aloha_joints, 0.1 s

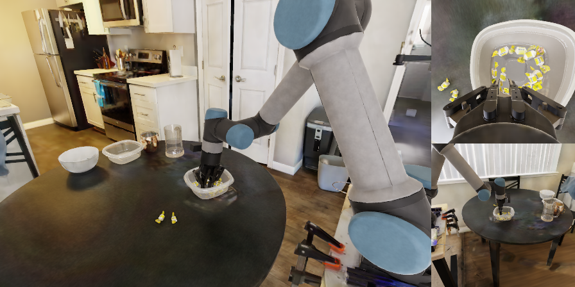R joints -199 -58 112 -145 -81 2, 585 -14 32, 6 15 -99, -35 -92 -16, 21. Camera 129 582 551, 52 -75 -41, -82 -57 -1
[-3.466, -1.007, 1.955, -2.528, -1.412, 0.035, 0.24]

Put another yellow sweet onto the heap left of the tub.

[-3.460, -0.988, 1.935, -2.523, -1.419, 0.039, 0.24]
